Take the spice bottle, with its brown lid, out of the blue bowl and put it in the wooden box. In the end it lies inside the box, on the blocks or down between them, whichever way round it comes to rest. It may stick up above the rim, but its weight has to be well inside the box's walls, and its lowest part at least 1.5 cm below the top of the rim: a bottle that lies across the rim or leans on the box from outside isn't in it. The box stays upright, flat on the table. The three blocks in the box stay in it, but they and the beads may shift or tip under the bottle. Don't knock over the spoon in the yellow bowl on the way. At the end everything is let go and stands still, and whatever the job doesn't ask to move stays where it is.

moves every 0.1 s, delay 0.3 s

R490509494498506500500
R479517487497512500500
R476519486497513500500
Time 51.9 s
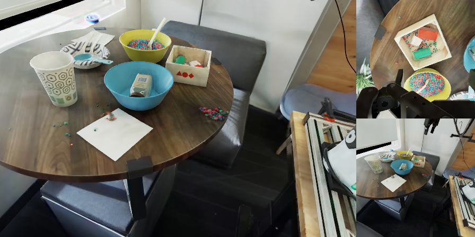C542 R525530397489597521439510421088e640453330

R468522483496516500500
R464523483495518500500
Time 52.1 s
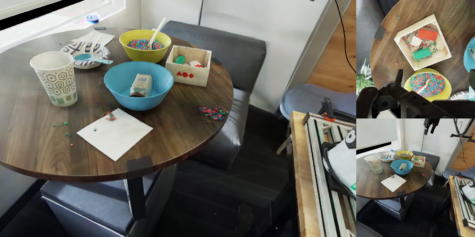C542 R525531396490597520437509423088e639453331

R464520485494518501500
R461521484494519501493
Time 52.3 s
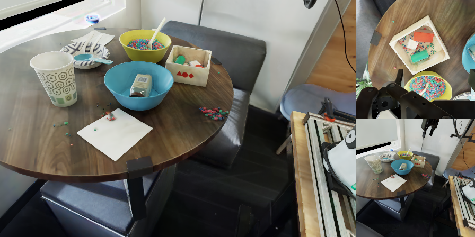C542 R522535393491598520432509427088e636453331

R460522484494520501493
R462521484494519501495
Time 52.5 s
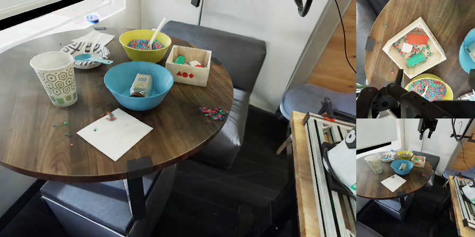C542 R518538390493598519426508433088e632453333

R461522483494519501496
R460524482493520501495
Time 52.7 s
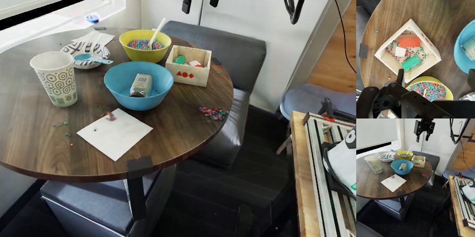C542 R514542388495598517421506440083e627452335

R463522484494519500500
R461523483493520500495
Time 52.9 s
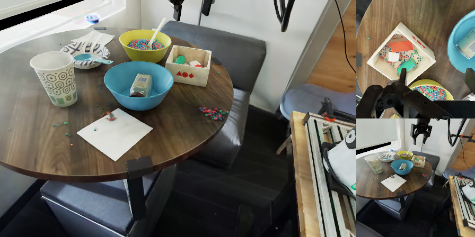C542 R509546385496599516415505447080e623453337

R460525482493520500500
R462523482494519501500
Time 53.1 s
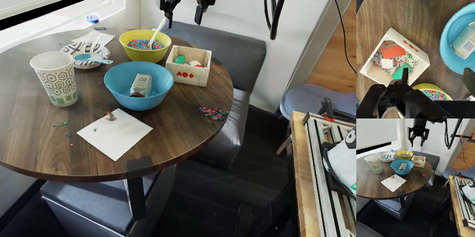C542 R505549382497599514411504455076e618453339

R461526481494520501500
R463526481494520501500
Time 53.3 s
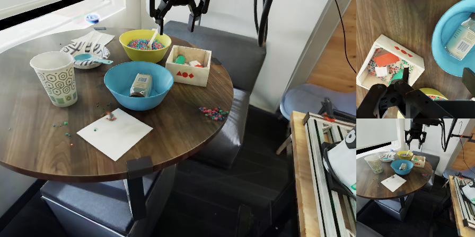C542 R500553380498599511407503464073e613454341

R465525482493519500500
R468523485494517500500
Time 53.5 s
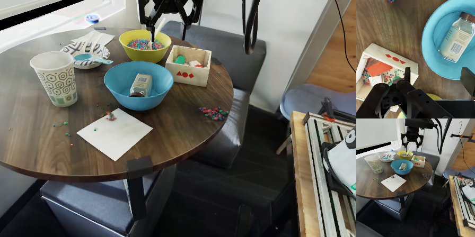C542 R496557378499600509404502472071e608455343

R472520488495514500500
R477516490495512501500
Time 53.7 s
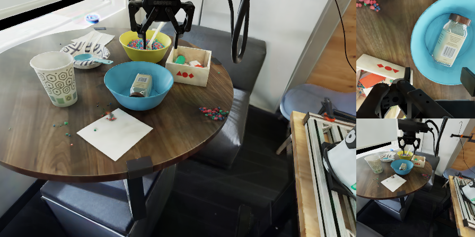C542 R492561375500600507402501482071e603457345

R480513491496510501500
R484509492496508501500
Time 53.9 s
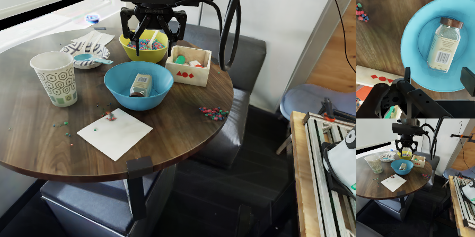C542 R488565373501600505401501489071e599459347

R487507494497506501500
R488506494498505500500
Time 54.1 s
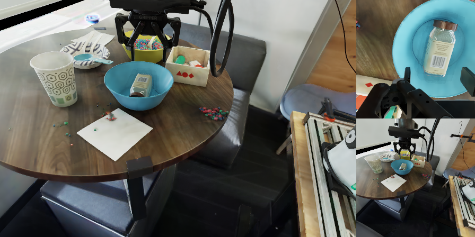C542 R486568372501600503400501494071e596460348

R490507495498504500500
R490507495498504500500
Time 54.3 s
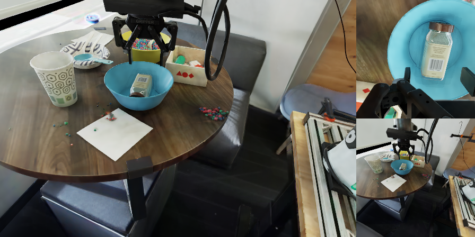C542 R484570371501600502400501498071e594461349

R490507496498504501500
R491504497498503501500
